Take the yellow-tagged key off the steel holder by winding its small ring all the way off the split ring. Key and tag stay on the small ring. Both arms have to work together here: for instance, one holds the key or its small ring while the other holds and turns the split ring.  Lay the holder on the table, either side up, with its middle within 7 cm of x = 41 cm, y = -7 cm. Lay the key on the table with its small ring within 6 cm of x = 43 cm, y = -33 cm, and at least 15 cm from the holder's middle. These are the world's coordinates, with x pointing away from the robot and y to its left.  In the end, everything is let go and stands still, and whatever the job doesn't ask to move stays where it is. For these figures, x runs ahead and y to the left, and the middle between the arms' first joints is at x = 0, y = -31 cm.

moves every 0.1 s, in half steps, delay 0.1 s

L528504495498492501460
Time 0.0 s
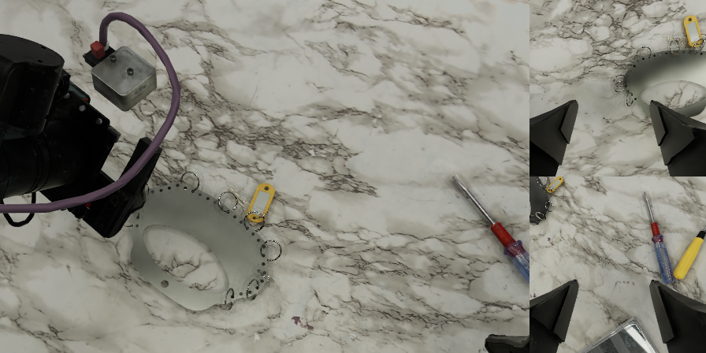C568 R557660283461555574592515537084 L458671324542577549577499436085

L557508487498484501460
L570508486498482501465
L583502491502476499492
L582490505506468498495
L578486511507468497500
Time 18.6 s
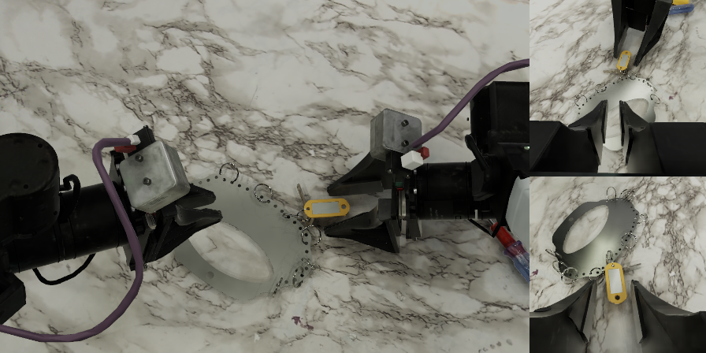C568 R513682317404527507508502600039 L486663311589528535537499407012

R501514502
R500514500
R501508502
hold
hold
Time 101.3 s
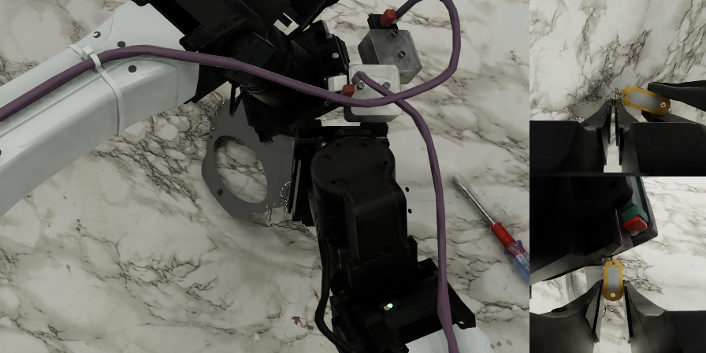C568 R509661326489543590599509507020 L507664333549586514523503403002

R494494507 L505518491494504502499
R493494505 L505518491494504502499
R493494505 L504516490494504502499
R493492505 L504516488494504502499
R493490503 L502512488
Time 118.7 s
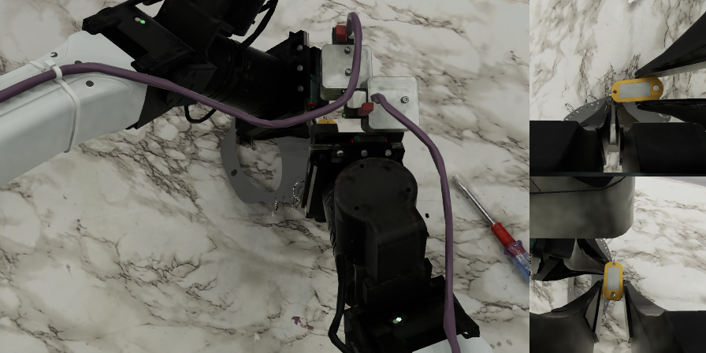C568 R513661328491532594599509507021 L511667334577564503500505400003

R500490504 L502500495
R500490504 L502500495
R500490504 L502500495
R500490504 L502500495
R499490503 L502500495
R499490503 L500500496
R499490503 L500500496
R499490503 L500500496
R499490503
R499492503
R499492503
R499492503
R499490503505500502490 L501500497501500508498
R499490503508502503490 L503500497500500515498
R497490503512502502490 L503498497501500523498
R496492502512502502490 L502502495501500528498
R494502496507500501490 L500514489498500522498
R491508495 L496520486496502517498
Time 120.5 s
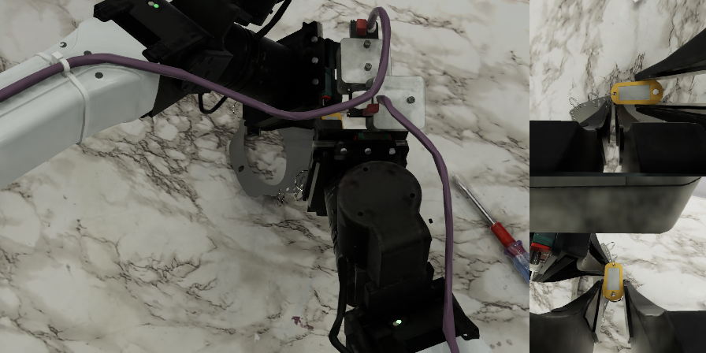C568 R514658330493526596599509505021 L512664335571571507500509400003

R489508494 L495520487494502511498
R490506496 L495518489492502508498
R489508494 L498518490492502508498
R490510496 L498518490492500506498
R490508496 L499516492493500505498
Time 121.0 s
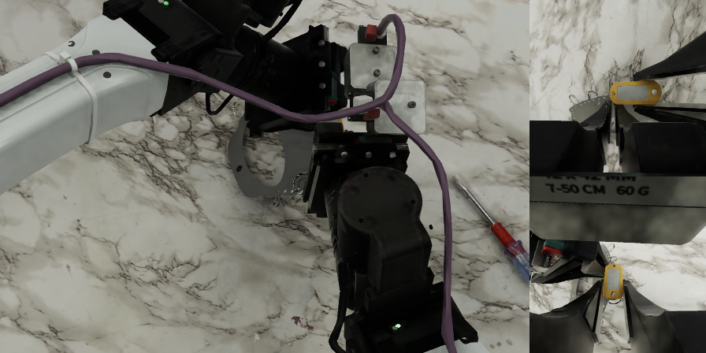C568 R514659329493526596599509505021 L512666334568573505499508400003

R491504499 L498510494
R493498499 L501504497
R496498500
R496500500 L503496503
R496500500 L504496505
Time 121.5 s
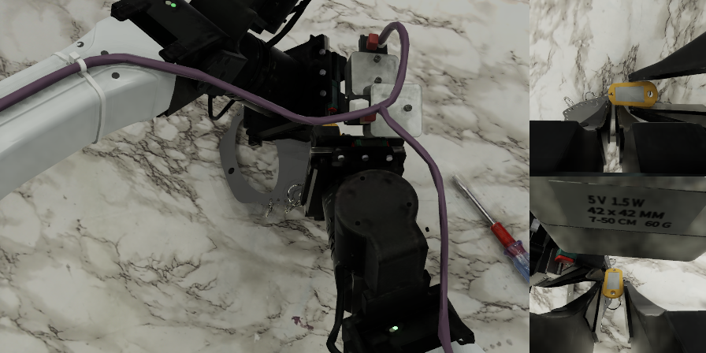C568 R513660329492526596599509505020 L511667333566575503499505400003

L504496505
L504496505
L504496505
L503496503
L502498504
L502498504
L501498502
L503498501
L503498501
L501498502
L501498502
L501498502
hold
L501498502
R497502493501498497490 L501498502
R498502484504498494490 L501496502
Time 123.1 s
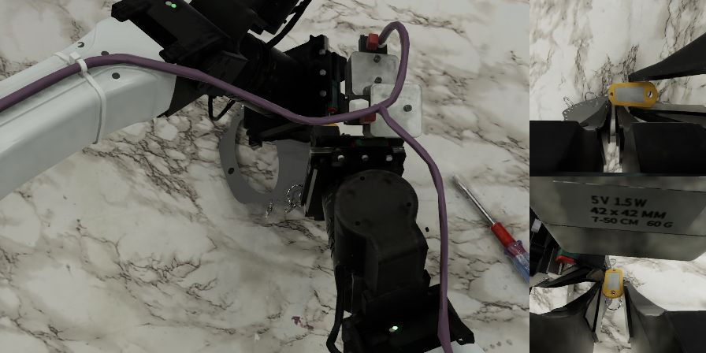C568 R513660329492525596599509506020 L511668333566575503499505400003

R496506480507498491490 L503496501
R495508478506500489490 L502496504
R496506480502500490490 L502494506
R496508480502500488490 L501492508
R495512478502500488490 L502492510
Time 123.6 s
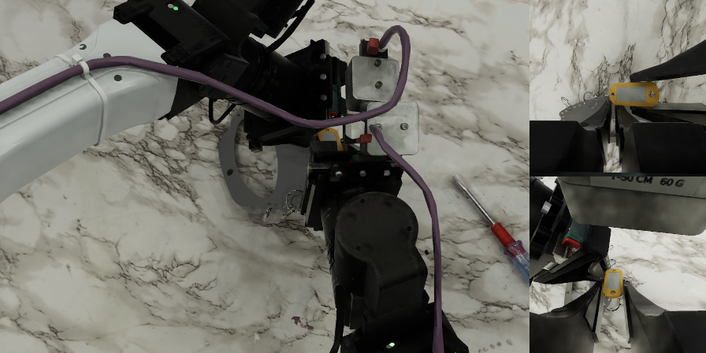C568 R513660327492520598600506507020 L511668331566575502499503400003

R493516479503502486490 L502492510
R493520479502502484490 L503492512
R493520483499500487490 L501492513506500500498
R494522485497500488490 L502494514506498500498
R492522486494500492490 L502494514506498500498
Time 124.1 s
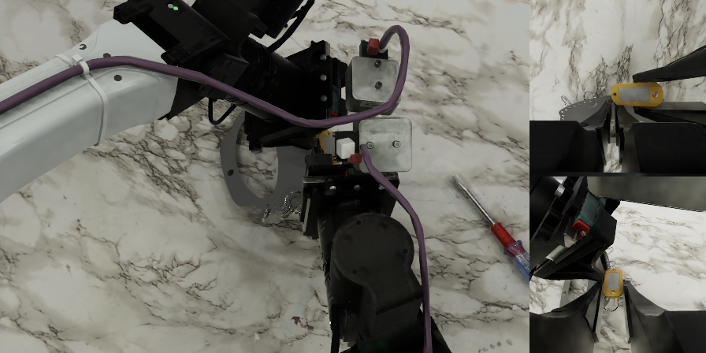C568 R513660326494516599600502506020 L511668331566575501498502400003

R492520486492500492490 L502494514506498500498
R493520488492500492490 L501494513506498500498
R495520487492500492490 L501494513506498500498
R495520487491498495490 L501494513506498500498
R495520487491498495490 L501494513506498500498
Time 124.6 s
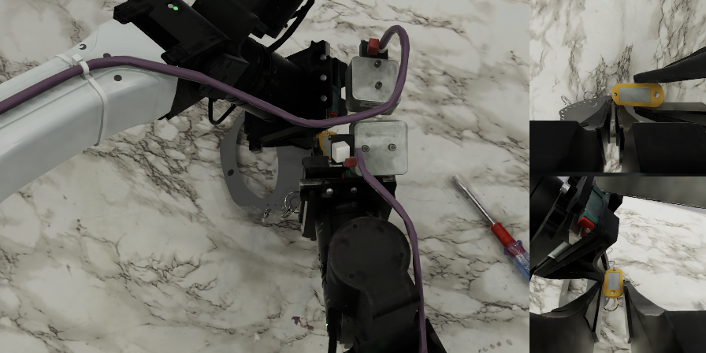C568 R513660326495515599600500505020 L511668331566575501498503400003

R495520489492498497490 L501494513
R497518493492498497490 L504492509
R510514498495502498490 L500496506
R510514498495502498490 L500496506
R510514498495502498490 L500494506
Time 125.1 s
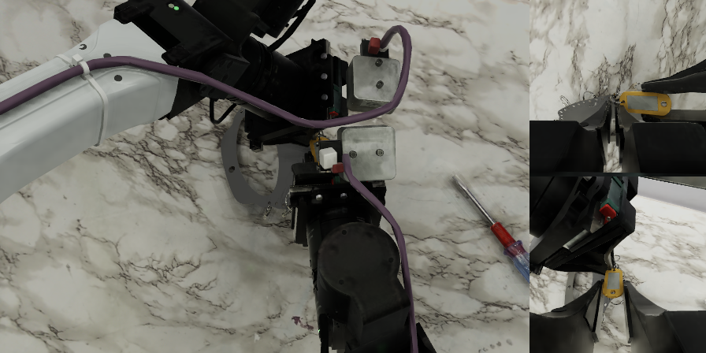C568 R511661325493516598600500507020 L511668332566575502499504400003

R510514498495502498490 L502496506
R510514498495502498490 L502496506
R510514498495502498490 L500496506
R510512498495502498490 L502496506
R507512497495502498490 L502496504
R507512497 L502496504
R506510498 L499496503
R506510498
R506508498
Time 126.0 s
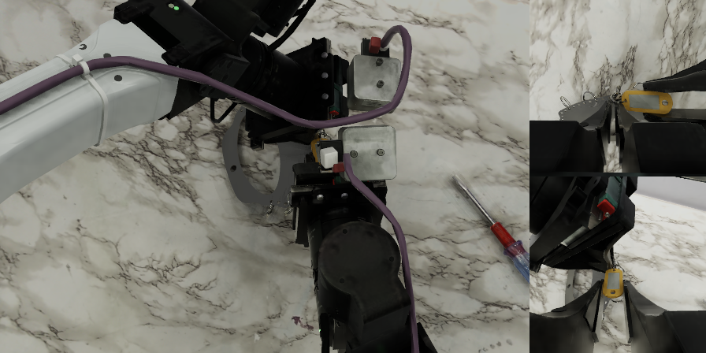C568 R511662325493517598600499507020 L512668332566575503499505400003

R506508498
R506506498
R506506498
R506506498
R506506498
R506506498
R506506498
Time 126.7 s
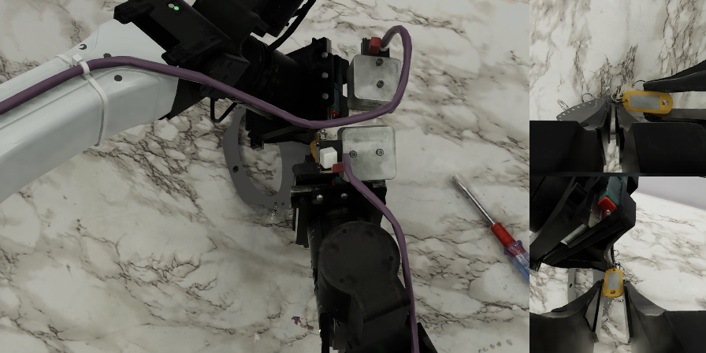C568 R511662325493517598600499507020 L512668332566575503499505400002

R506506498
R504504500
R504504500
R504504500
R504504500
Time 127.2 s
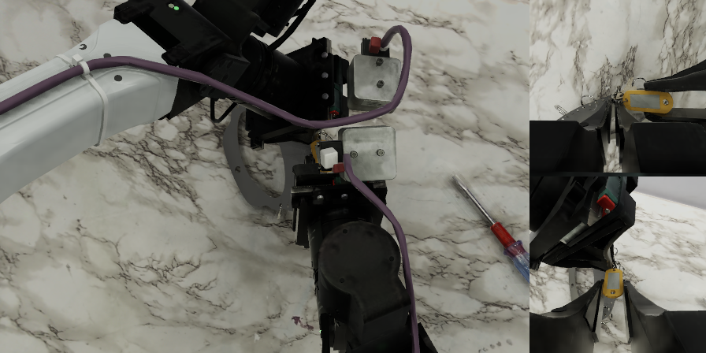C568 R511662324493518598600499507020 L512668332566575503499505400002

R504504500
R504504500
R504504500
R502504499
R502504499
R503504501
R504504498502500499490 L500498500498500486498
R503504497 L500500500496500474498
R503506497506500500490 L499500498495502461498
R499500498511500500490 L494492500492498456498
R497488503516500502490 L493482505494498450498
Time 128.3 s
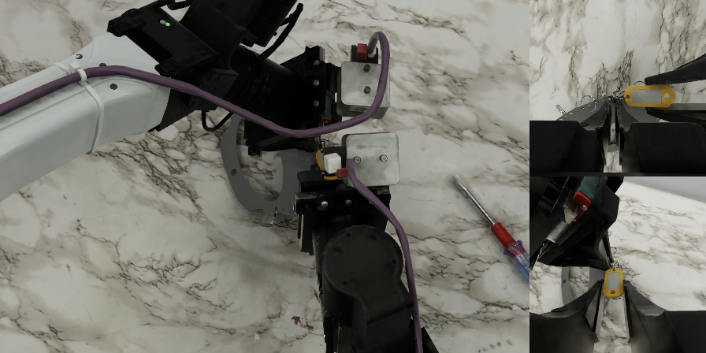C568 R513665323494521598600499506020 L512671331577564499497501400002

R496482506519500503490 L499478507496496450498
R496484506520500502490 L499478507496496450498
R497486508520500502490 L498480510496496450498
R497486508520500502490 L496480510496496450498
R495486509520500502490 L496480510496496450499
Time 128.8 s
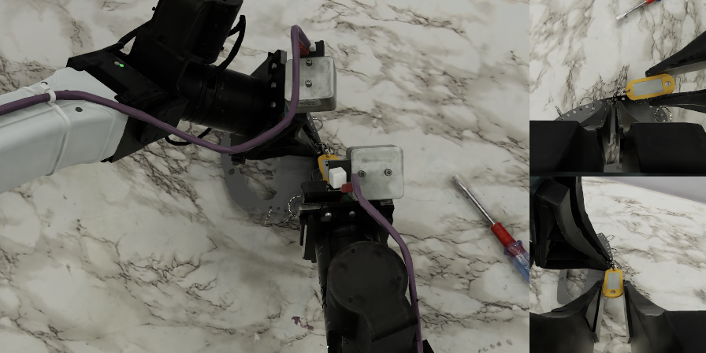C568 R513665322494515599600500506020 L512671331592539497498498400002

R495488509518500501490 L496480510497496462499
R494492507515500500490 L498484510499496477499
R496500506510500498490 L497494508499496487499
R497510503505500496490 L493508505496496495499
R494518500 L490516502496494500499
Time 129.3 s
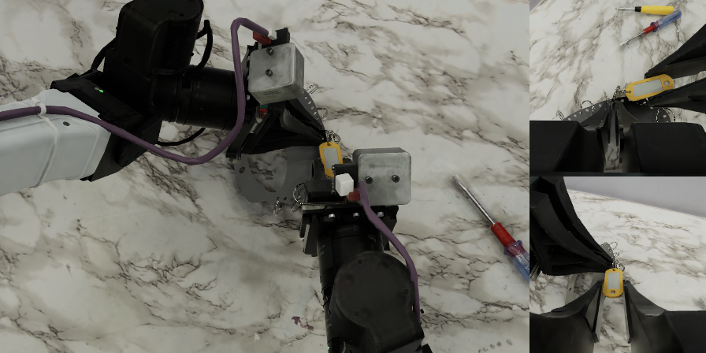C568 R513661323494508600600502506020 L513666332597526497497500400002

R494522500 L489520500494494502499
R496522500 L489520500494496502498
R495518498 L493518499494496502499
R495508498 L496510500
R497502497 L497504499
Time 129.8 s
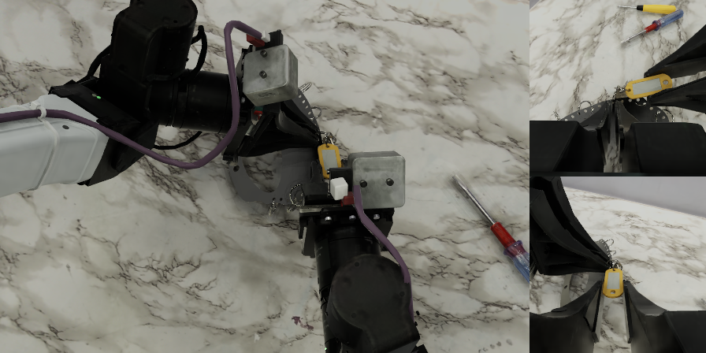C568 R513664323494508599600499506020 L511668332597526499499498400002

hold
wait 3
R497500497
R496500495
R493500494 L500498500502500510499
R491498495 L501496502504500520499
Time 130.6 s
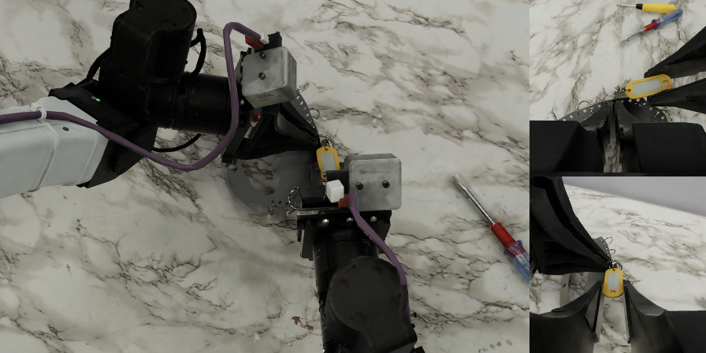C568 R512664322494509599600499506020 L511669331596527498499496400002

R488496498 L503494501505500528499
R488492503 L505486507509500533499
R485490506 L501482508510498535499
R481488506503496503490 L499480507513498536499
R479486507506496504490 L497478508511498526499
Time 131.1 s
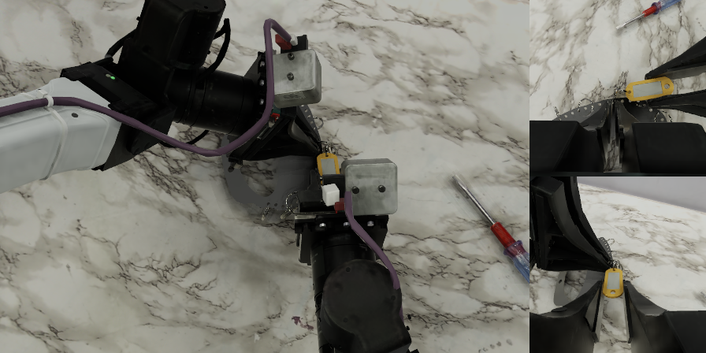C568 R513666322496511599600498504020 L512671331591542496498495400002

R479482507506494504490 L497476508511498517499
R479480507506494504490 L497474508512498508499
R480476508506494504490 L501470508512500504499
R482472510509496505490 L504466509513500501499
R484472509509496505490 L505464511513500499499
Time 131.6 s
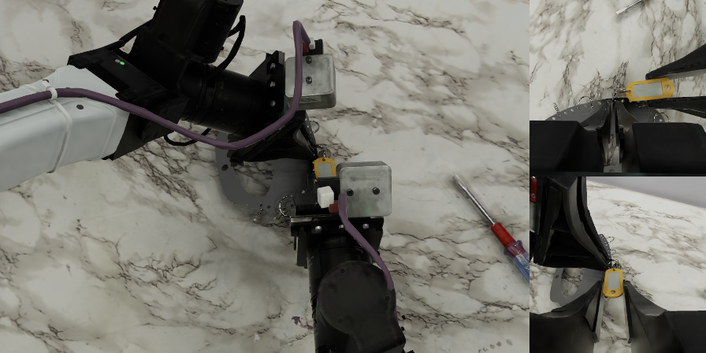C568 R512667322495511599600497505020 L511672331587550497500496400002

R487472510509496505490 L506466510512500497499
R490478506506496504490 L508472508509502496499
R490488502 L508482503506502498499
R491494499 L505490502
R493498499 L505492502
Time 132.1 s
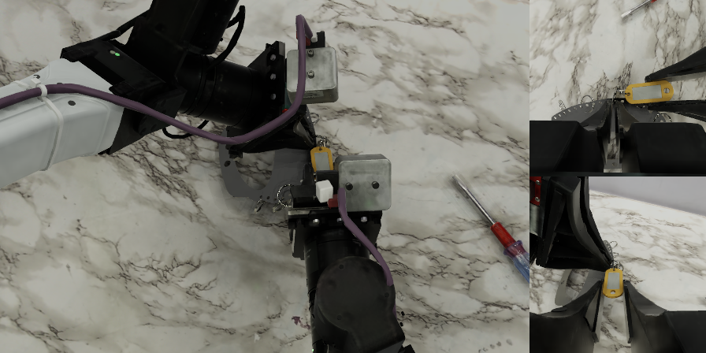C568 R511664323495508600600499505020 L511669332586550500500499400002

R493498499 L505494502
R493498499 L505494502
R493498499 L503494503
R493498499 L503494503
R493498499 L503494503
R495498498 L503496503
R495500498 L503496503
L503496503
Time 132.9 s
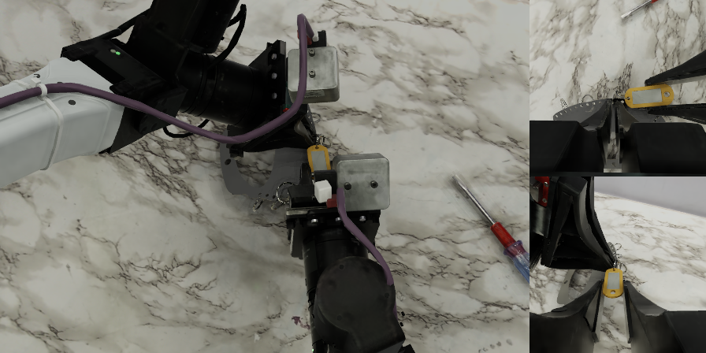C568 R510664323493508599600499507020 L511669332586550500500499400002

L503496503
L503496503
L503498503
L502498504
L502498504
L502498504
L503498501
L503498501
L503498501
R500502496 L502498504
R499502492 L502498504
R496504491 L503496503503500507499
R495504489 L504496500505500517499
R494506490 L503498501505500528499
R491514489 L498506501506500534499
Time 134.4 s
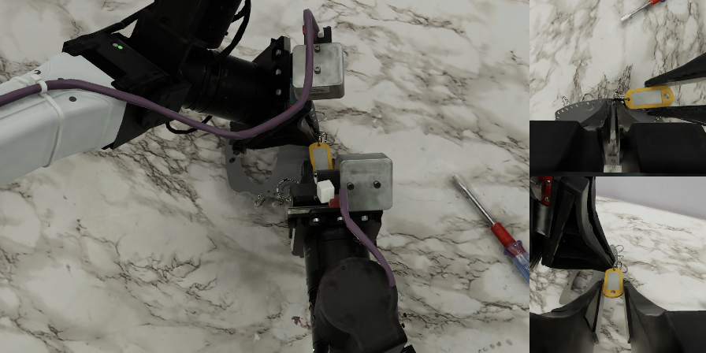C568 R511661323496504600600500504020 L512665332584555501500501400002

R486524486493496499490 L496516500505500539499
R483536485490496496490 L494528500504500542499
R481542486488494496490 L491534499502500532499
R481542486487494495490 L491534499500500522499
R479542485488492496490 L489534500499502513499
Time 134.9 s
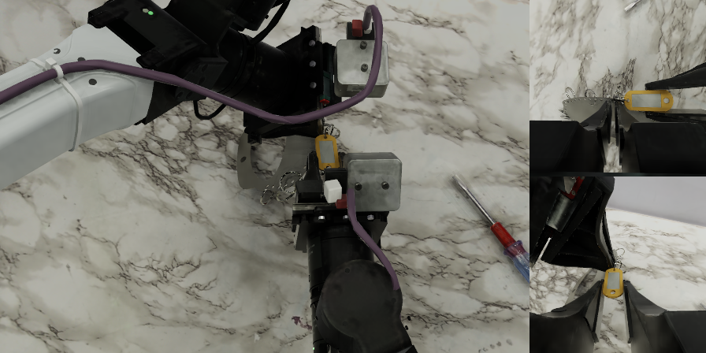C568 R512659324497503600600501503020 L513664332575567503500505400002

R479540487488492496490 L491534499498502510499
R482538488490492496490 L494532500498502510499
R485538489490494496490 L496530502499502507499
R485534491491494495490 L499526503498502505499
R486526493494494496490 L499516503
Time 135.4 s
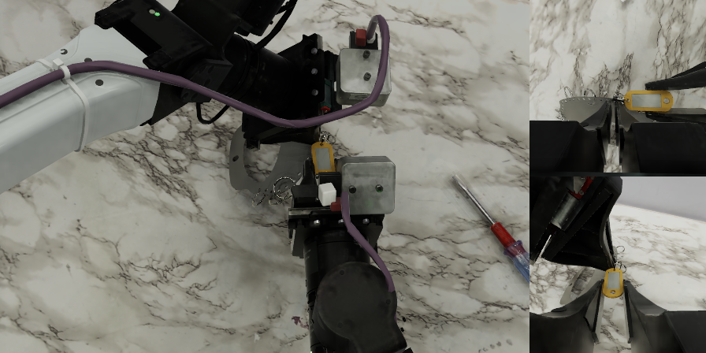C568 R511662322496506600600500504020 L512666331572569501499503400002

R485518495496494500490 L500510504
R485518495497494499490 L500508504
R486518497497494499490 L500508504
R486516497497494499490 L500508504
R486516497497494499490 L500508504
R486516497497494499490 L500508506
R486516497497494499490 L500508504
R486516497497494499490 L500506506
R486516497497494499490 L500506506
R486516497497494499490 L500506506
R486516497497494499490 L500506504
R484516498497494503490 L500506506
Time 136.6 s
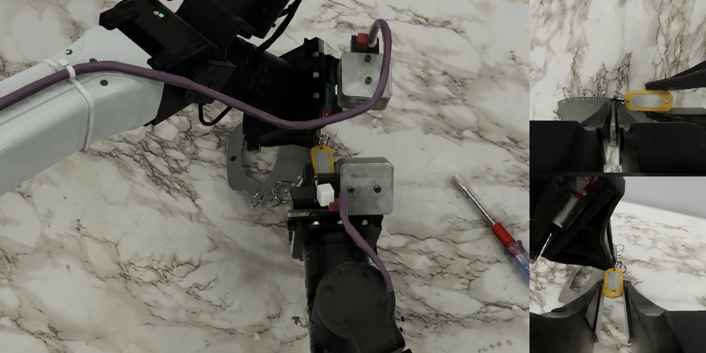C568 R511662322496507600600500504020 L512667331572570501498503400002

R482514499497494508490 L500506506
R478514500497494514490 L502506506
R477512501496494517490 L503504507504500498499
R475510502497494519490 L505502507
R475508502498494520490 L506502508
R473506503498494520490 L508500510505502496499
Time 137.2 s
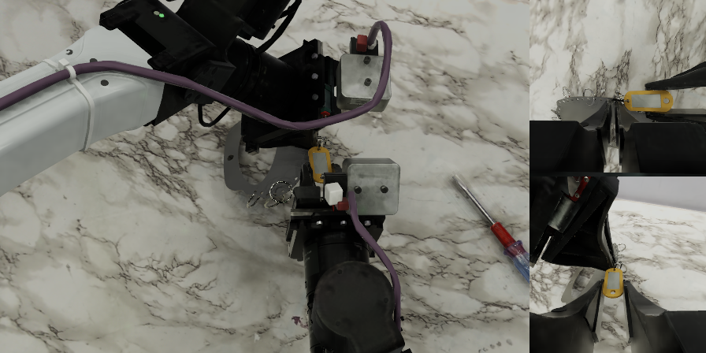C568 R510663322496508600600508503020 L511667331571571500499502400002

R472504505498494522490 L511498511507502495499
R474504504499492518490 L511498511507502495499
R474504504498492512490 L512498512507500495499
R474504504499492509490 L514496512506500493499
R474504504500492506490 L514496512506500493499
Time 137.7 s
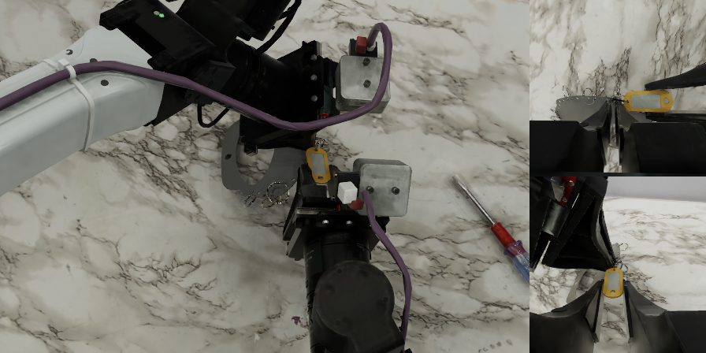C568 R510663322497508600599515502020 L511668330570571500499502400002

R474502504500492504490 L514496512506502493499
R474502504500490504490 L514496512506502493499
R474502504500490504490 L514496512506502493499
R474502504502490504490 L514496512506502493499
R474502504501490502490 L514496512506502493499
R474502504501490502490 L514496512506502493499
R474502504501490502490 L514496512506500493499
R476502506501490502490 L514496512506502493499
R476502506501490502490 L514496512506502493499
R474500504502490504490 L514496512505502481499
R474498506500490504490 L512498512502502469499
R473498507500490506490 L512498512502502458499
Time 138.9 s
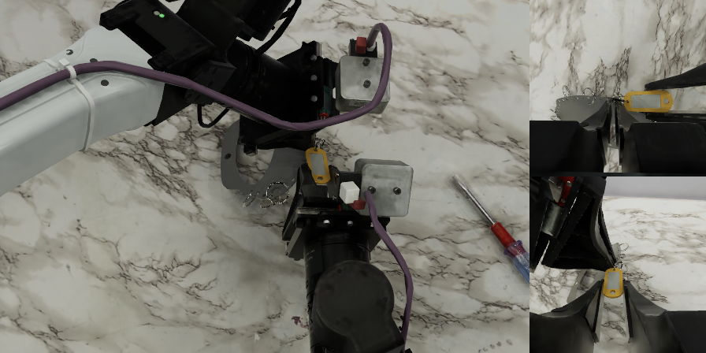C568 R510665322497511599599514501020 L511670330573568498497500400002

R469488509503490507490 L510490513502500452499
R466476512508490510490 L509474516503498449499
R464468513511490511490 L508468518504496446499
R460468514514490512490 L506466519504496446499
R459468515514490512490 L504466520504496446499
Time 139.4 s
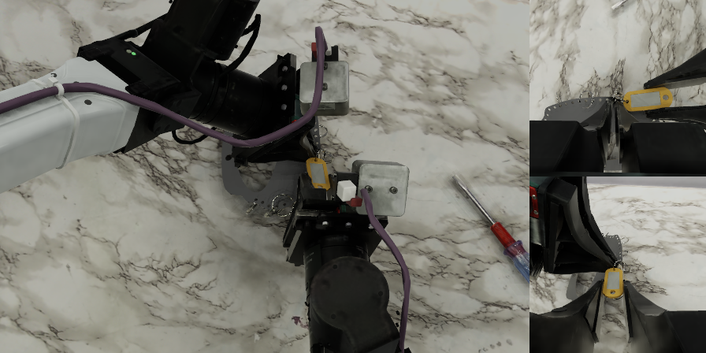C568 R510667321497514599599514501020 L512672329587550495497495400002

R457468516514490512490 L504466520504496448499
R454468515514490512490 L504466520504496448499
R455472512512490512490 L503470518505496461499
R456480510508490510490 L504478514505496476499
R457488505506488508490 L502490510504494488499
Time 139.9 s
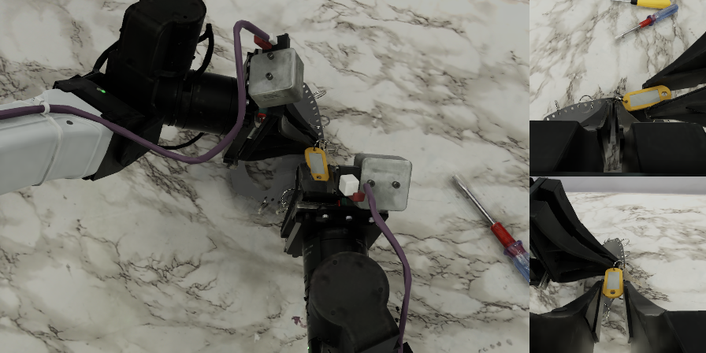C568 R510664323499510600599517500020 L512668331596526494495496400002

R456496503505486507490 L499498507502492495499
R454502500502486506490 L498506505501492497499
R454504498500484506490 L497508503500494500499
R454506498500484504490 L495510504498494501499
R452508498500484504490 L495512504499492503499
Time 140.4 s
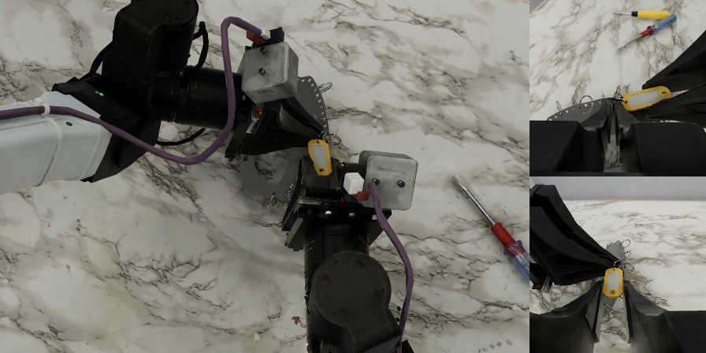C568 R511662324500508600598518498020 L513666332597523495495498400002

R452508498500484504490 L494512502499492503499
R452508498500484504490 L494512502499492503499
R452508498500484504490 L495512504499492503499
R452508498500484504490 L493512505499492503499
R452508498500484504490 L493512505499492503499
R500500500500500500490 L500500500500500500499
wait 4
R502498499499490498490
R504494498501482497490
R508488499500468496490
R513482501501458493490
R515480505504448490490 L499502503
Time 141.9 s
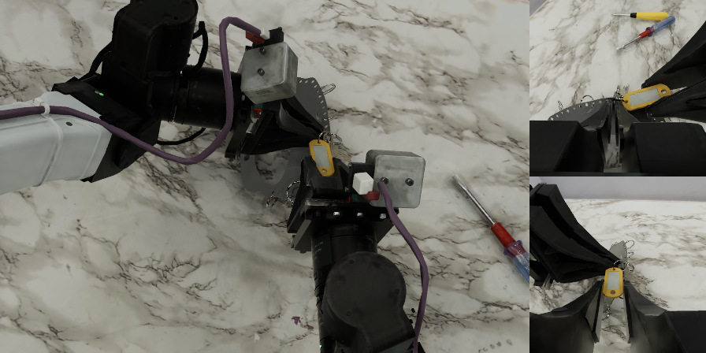C568 R512661324491508599598519508020 L513666332597522494494499400002

R515480509505444487490 L496506502
R514482512509440485490 L496510500495498504499
R514484514509440485490 L494514496493498505499
R515482515511440485490 L494514496493498505499
R513482521514440486490 L494514496493498505499
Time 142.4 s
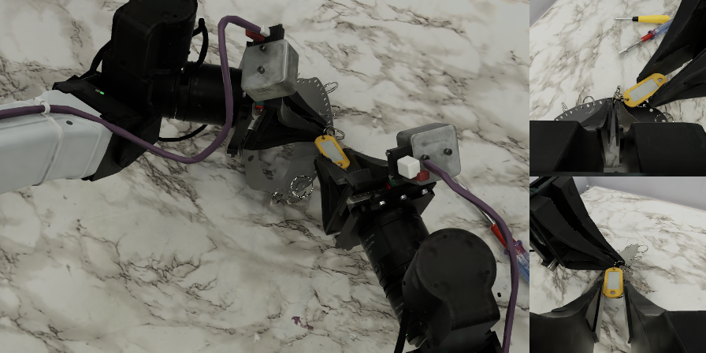C568 R514660324456509589589515543020 L513665332598521495495501400002

R513484527519440488490 L494514496493498505499
R514484529521440489490 L494514496493498505499
R517484530524440490490 L494512492493502503499
R518484527524444490490 L496512486493504503499
R518484523523458493490 L498510484493504503499
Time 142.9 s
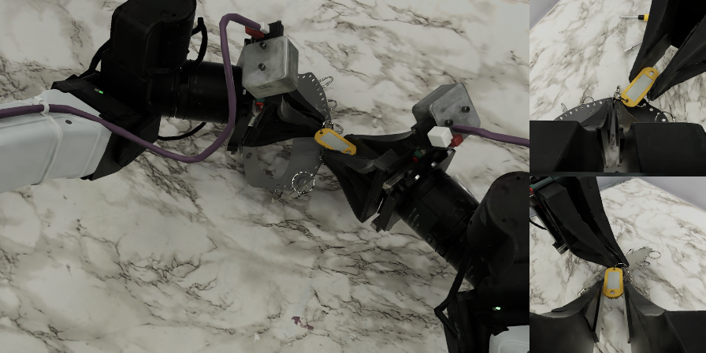C568 R514661328429507570571511570020 L513665334598522498498502400002

R522486521523468493490 L498510484493504503499
R525486524524472494490 L498508486494504502499
R527484528524474494490 L500506489
R529488529522478495490 L501504491
R532492530520486496490 L501502491
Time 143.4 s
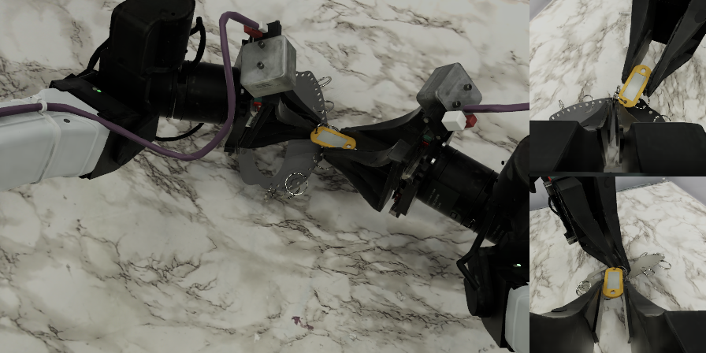C568 R514662328416505554554509584020 L512666334597523498498499400002

R532490530520494496490 L501502491
R531490528517500495490 L501502491
R531488528517506495490 L501500493
R532486530517506495490 L501500493
R532486530517508495490 L502500495
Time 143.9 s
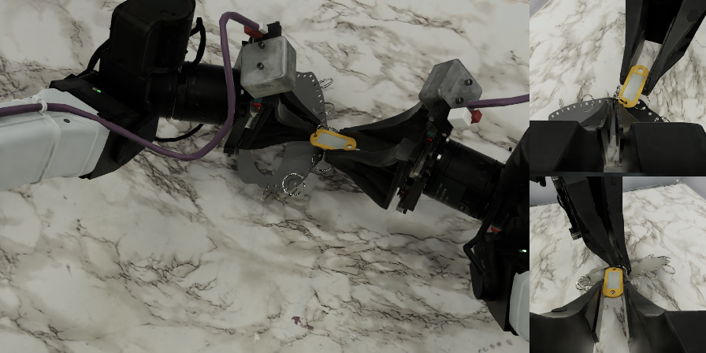C568 R514662328413504548549508587020 L512666333597523497497499400002

R532486530516508496490 L502500495
R530486531516510496490 L502500495
R529486529514512496490 L500500496
R527488528512514497490 L500502496
R523492523508514499490 L500504494
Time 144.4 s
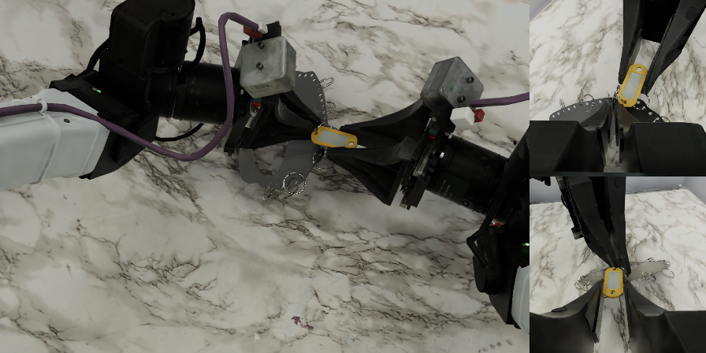C568 R514661329411503546546504589020 L512666334597523497497500400002

R520494522506512500490 L500504494
R517496521504512500490 L500504494
R517496519504512500490 L500504494
R516496517502512499490 L499504492
R517496515502512499490 L499504492
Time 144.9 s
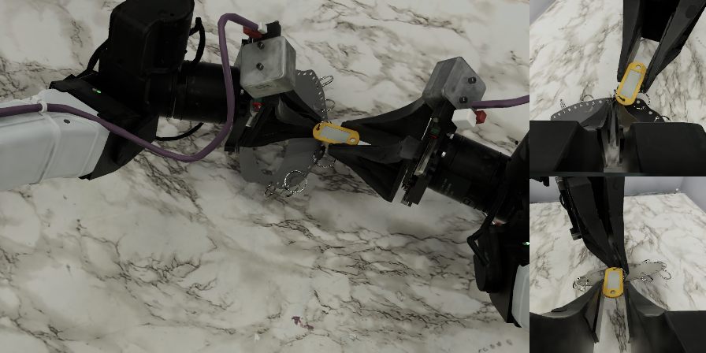C568 R515661329411502546546501589020 L512666334597523498498501400002

R514498514500510500490 L500504489
R509498507500506500490 L499502492
R509498507500506500490 L499502492
R508498508 L499504492
R508500508 L499504492
R507500506 L499502492
R507500506 L500502494
R507500506 L500502494
R507500506 L500502494
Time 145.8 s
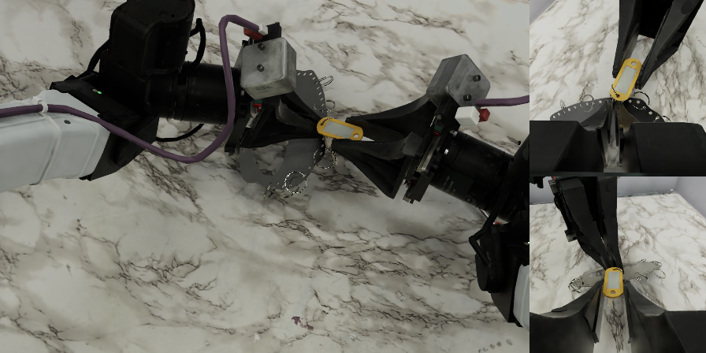C568 R516661330412502548548501588020 L512666334597523498498501400002

R507500506 L500502494
R507500506 L500502494
R506500504 L500502494
R506500504 L500502494
R506500504 L500502494
R506500504 L500502494
R499496503499518498490 L499500498
R493492499498532496490 L499498503
R490488498496548495490 L499496507
R491476499500556494490 L501490513
R491470504501558491490 L501484519
R491468504501558491490 L502484521
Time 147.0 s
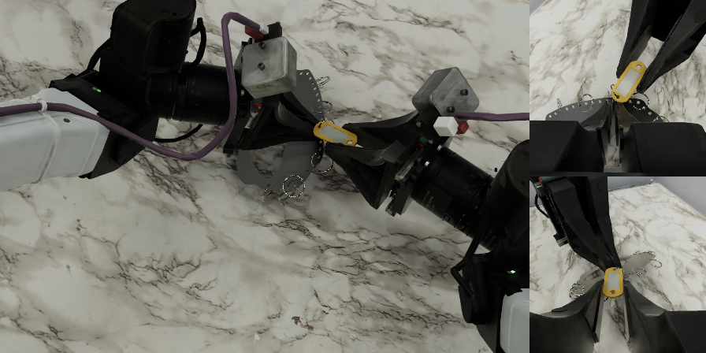C568 R514661330427507568568504573020 L512666334597524498499499400002

R488472503498556490490 L502486521
R487476501496554491490 L503490518
R487478501494552492490 L503494518501506497499
R487480501492552492490 L502498516501506497499
R488482498491548495490 L504500514501508497499
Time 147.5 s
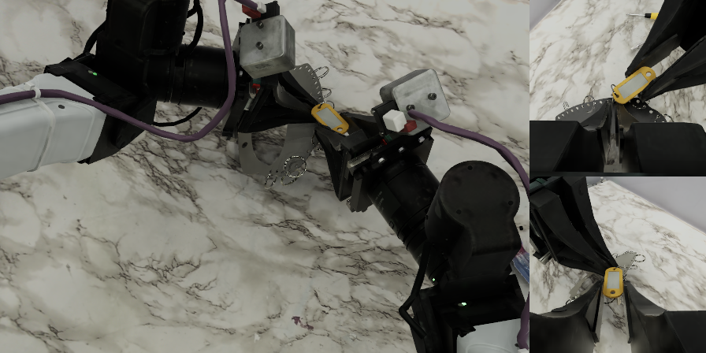C568 R513658333457512589590500543020 L512664338597524500500499400002

R487482501490542498490 L503500512501508497499
R490480502493532499490 L505496513501508497499
R488474507494524502490 L502492516503506497499
R486472508494520502490 L502492516503506497499
R485476506495514504490 L502494514503506497499
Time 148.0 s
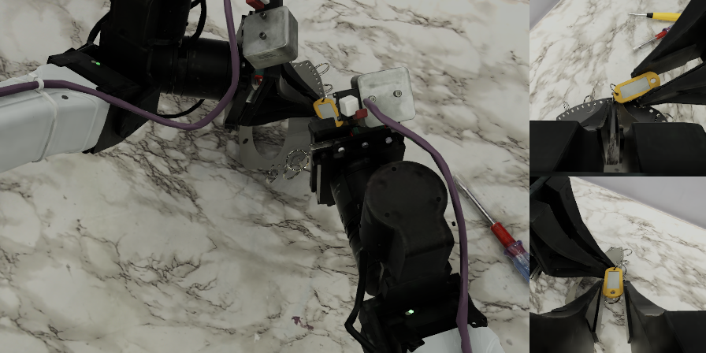C568 R512657334481518597598498520020 L512663340597524500500499400002

R486480502497506503490 L500498511501506497499
R484486498 L499504507501506497499
R483488496500494504490 L498508505501506497499
R484488498500492504490 L499506507501506497499
R481486497502490506490 L498506510
